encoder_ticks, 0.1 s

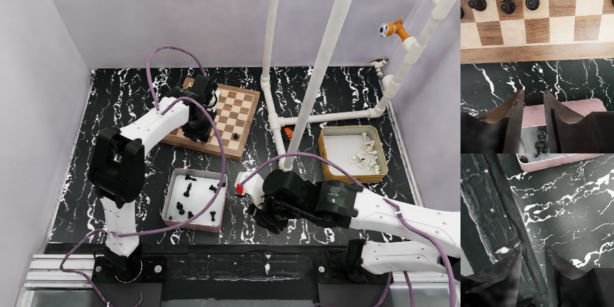R joints 70 61 51 -41 -1 0, 97 -49 167, 21 59 -78, 94 -34 0, 25. L joints -27 111 90 -48 -6 -6, 376 125 99, 36 -7 -93, -32 -95 -5, 21. Camera -188 22 969, 51 1 -86, 1 -100 -1
2839,2742,2627,1586,2038,2043,25,1742,3313,3072,1498,1976,1975,21

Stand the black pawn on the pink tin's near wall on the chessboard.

2839,2742,2627,1586,2038,2043,25,1724,3231,2992,1467,1954,1944,21
